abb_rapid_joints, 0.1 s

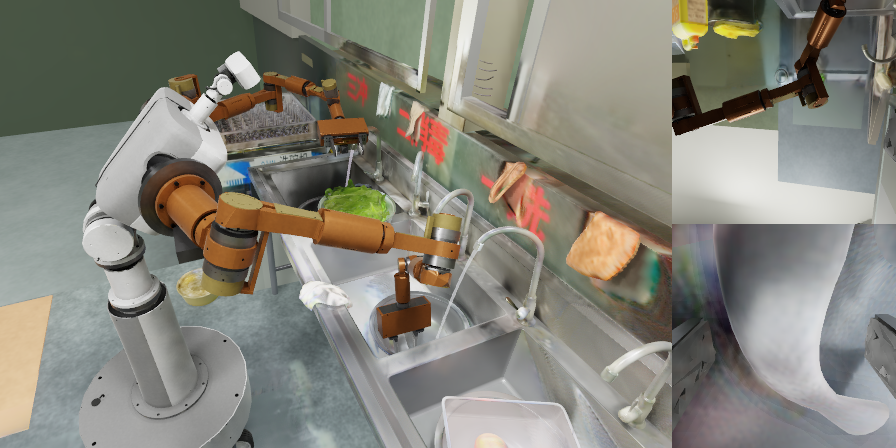R joints 25 63 -21 -66 74 67 -16, 487 -318 -182, 1 -24 -97, 99 -10 4, 52. L joints -49 39 3 -97 -163 39 -103, 453 66 316, -21 -96 -20, 98 -22 0, 76. Camera -18 -994 836, 31 76 -56, 93 -38 0
T_ROB_R: MoveAbsJ [24.8,63.3,-21.3,-66.4,74.2,66.7,-15.9], vmax, fine, tool0;
T_ROB_R: g_MoveTo 51.6;
T_ROB_L: MoveAbsJ [-49.1,39.5,2.7,-97.5,-162.9,38.8,-103.4], vmax, fine, tool0;
T_ROB_L: g_MoveTo 75.9;

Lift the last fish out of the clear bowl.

T_ROB_R: MoveAbsJ [24.2,63.9,-21.3,-65.2,74.1,66.6,-16.7], vmax, fine, tool0;
T_ROB_R: g_MoveTo 50.0;
T_ROB_L: MoveAbsJ [-49.0,39.3,2.7,-97.2,-162.8,38.9,-103.3], vmax, fine, tool0;
T_ROB_L: g_MoveTo 74.9;
